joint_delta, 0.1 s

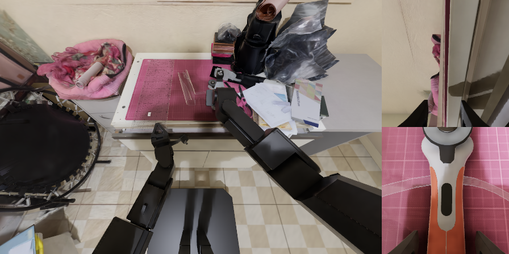R joints -29 10 42 -85 -19 -41 64, 638 -93 19, 63 1 -78, 0 -100 -2, 48. L joints -12 -2 -19 91 -93 11 -37, 494 161 1, 95 31 0, 0 1 -100, 27. Torso joints 20. Base. Camera 218 24 483, 50 -1 -87, 0 -100 1

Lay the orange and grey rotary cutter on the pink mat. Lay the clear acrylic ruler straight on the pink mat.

R510500500464522483507501 L476500500510500508498501 B500500500
